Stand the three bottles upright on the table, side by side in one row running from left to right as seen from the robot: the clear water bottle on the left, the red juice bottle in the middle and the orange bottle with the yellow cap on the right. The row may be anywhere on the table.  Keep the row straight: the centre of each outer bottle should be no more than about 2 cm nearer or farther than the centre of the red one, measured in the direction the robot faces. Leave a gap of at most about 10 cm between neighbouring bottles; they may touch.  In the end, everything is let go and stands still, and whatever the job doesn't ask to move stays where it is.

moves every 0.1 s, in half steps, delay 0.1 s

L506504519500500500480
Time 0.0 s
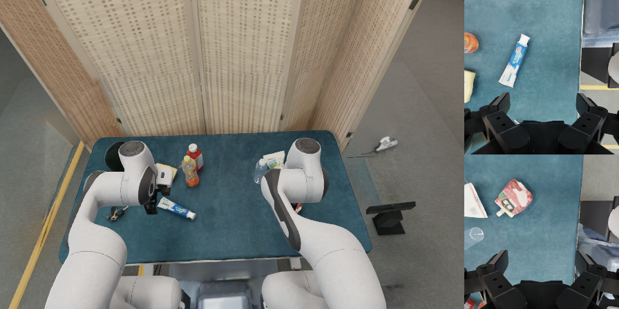C556 R551739359498600499504499400085e556653242 L428739355500600497500497400085e430652239

L513506537500498500480
L521512562500498500481
L531520583
L536526591496496500500
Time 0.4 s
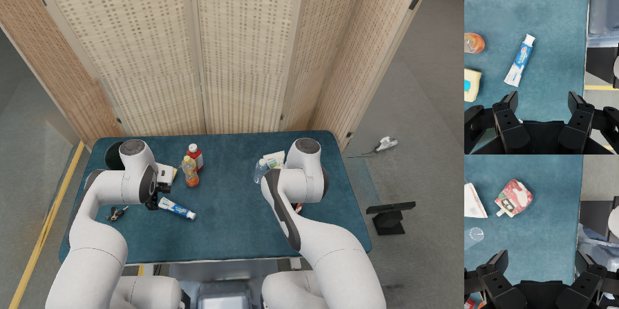C556 R551739359498600499504499400085e556653242 L428739359499600499500499400065e430651242

L542530598494494498500
L544532602494494498500
L544530600494494496500
L546528602496494496500
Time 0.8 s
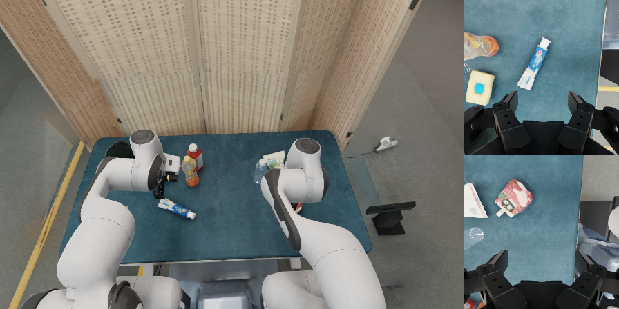C556 R551739359498600499504499400085e556653242 L432742371498600500501500400065e430647256

L546528602496494496500
L546526600496494496500
L546526602496494496500
L545528604496494496500
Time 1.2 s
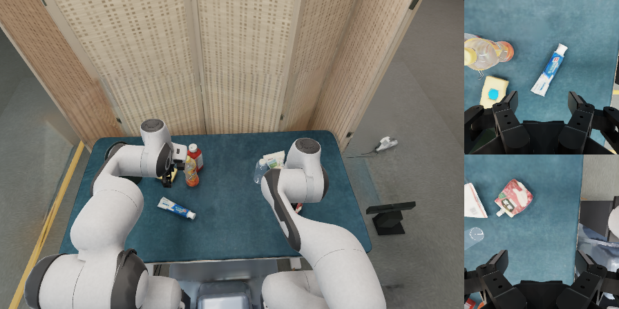C556 R551739359498600499504499400085e556653242 L437744385499600500502500400065e431645271

L544528602498494496500
L544530602498494498500
L542528596498494498500
L537526587496494498500
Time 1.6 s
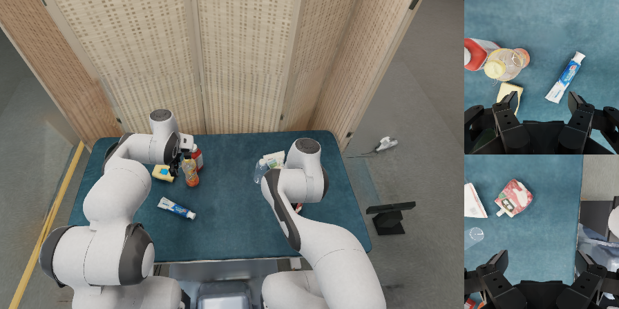C556 R551739359498600499504499400085e556653242 L442747398500600501504501400065e431645284

L532524577498494500500
L525520564
L520518552
L516516544
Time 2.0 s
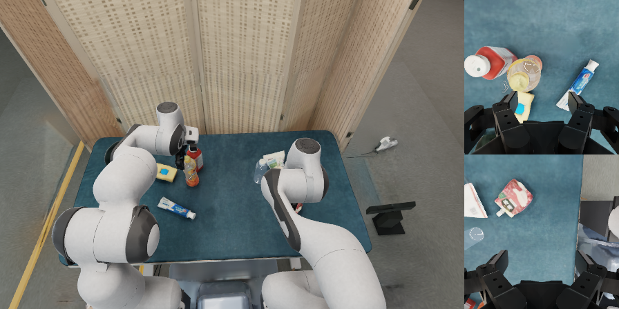C556 R551739359498600499504499400085e556653242 L446749408501600501506501400065e432647295

L513514535
L511512531
L510512527
L510512527
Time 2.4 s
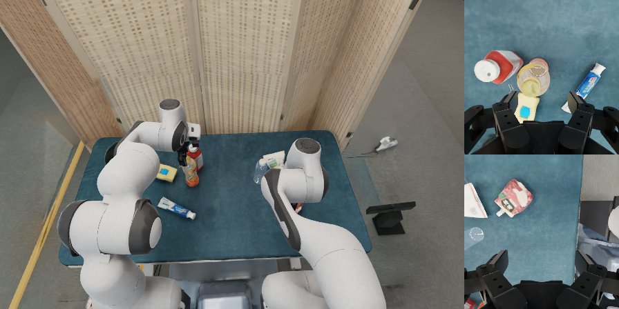C556 R551739359498600499504499400085e556653242 L447750413502600501506501400065e432649299

L510514525
L506512521
L505512514
L503510510
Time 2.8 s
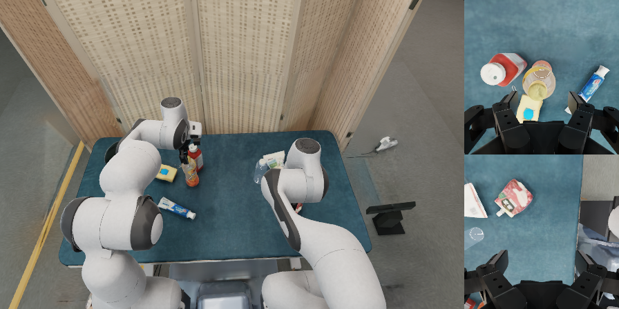C556 R551739359498600499504499400085e556653242 L448750415502600502506501400065e432649302

L501510506
L502508504
L502508502
L500506502
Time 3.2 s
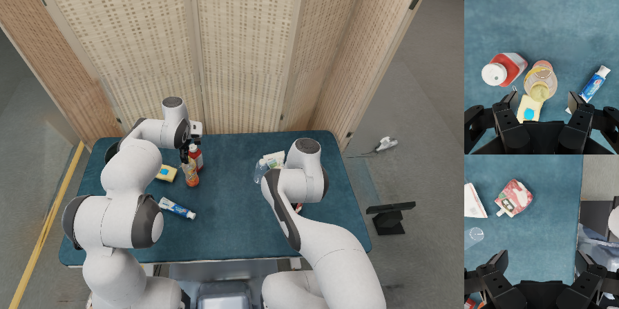C556 R551739359498600499504499400085e556653242 L449751416501600501507501400065e432650303

L500504502
hold
hold
hold
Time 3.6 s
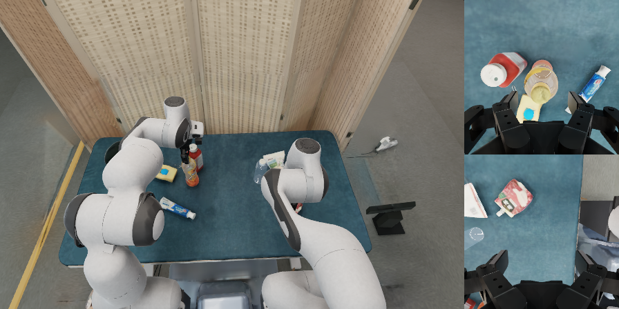C556 R551739359498600499504499400085e556653242 L449752417500600500507500400065e432651304

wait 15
L496508502
L492518505
L492530505
L492542505
L493552507
L493556509
L495546510
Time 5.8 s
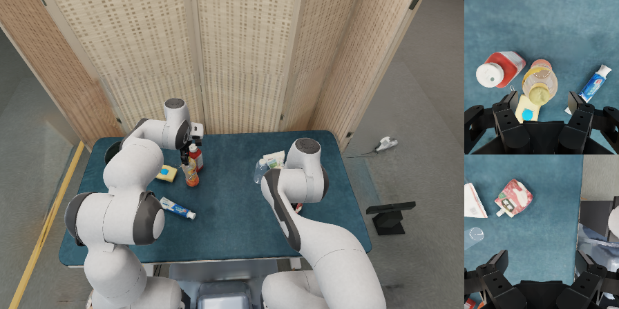C556 R551739359498600499504499400085e556653242 L448755416500600499507499400065e432651305

L495534510
L495522510
L495514510
L495512510
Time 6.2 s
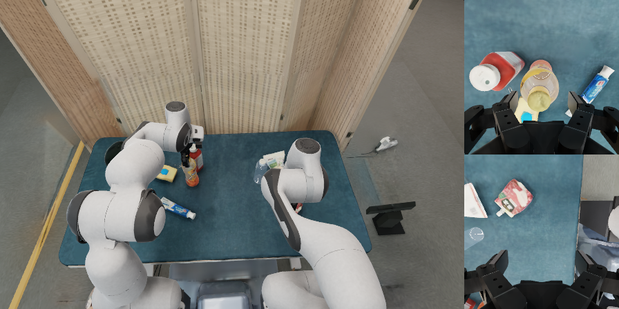C556 R551739359498600499504499400085e556653242 L448758416500600499507499400065e432652307

L495512508
L498512506500500498460
L498508504500500498460
L500504502500500498460
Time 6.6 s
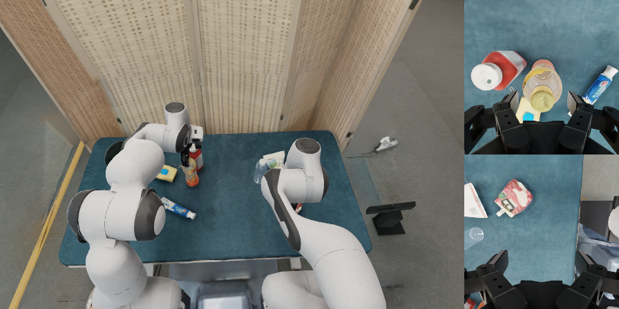C556 R551739359498600499504499400085e556653242 L448760417500600500507500400056e432652307

L502498500500500498460
L502496500500500500467
L502496498500500500472
L502496498500500500472
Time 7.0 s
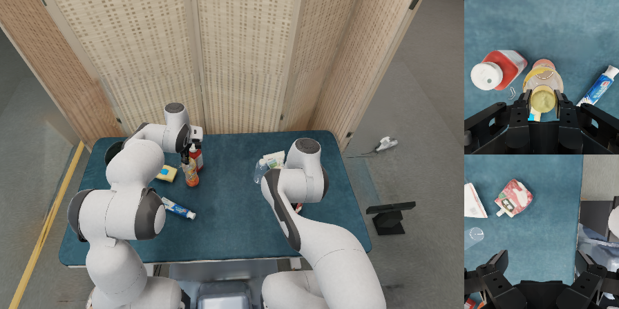C556 R551739359498600499504499400085e556653242 L447760417500600500508500400028e432652308

L502496498500500500472
L502496498
L502496498
L502496498
L502498498
L504474498
L504450498
L536424483
L569406468
L594422460
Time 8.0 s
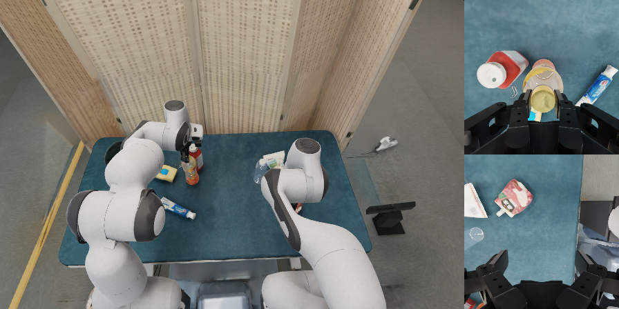C556 R551739359498600499504499400085e556653242 L450754417500600501507501400028e433651305

L608446459
L606474463
L577492472
L572500484
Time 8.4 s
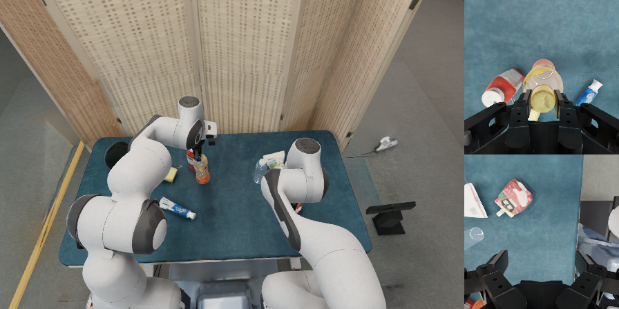C556 R551739359498600499504499400085e556653242 L464747413500600502506502400028e435649301

L573500494
L586500503
L576500508
L581502519
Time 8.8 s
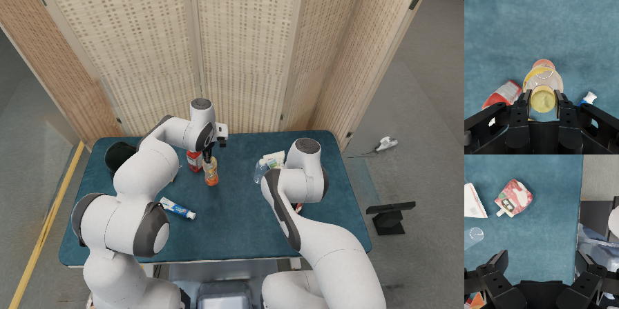C556 R551739359498600499504499400085e556653242 L475747411501600502506502400028e437650301

L582506529
L589508536
L576508532
L574518532
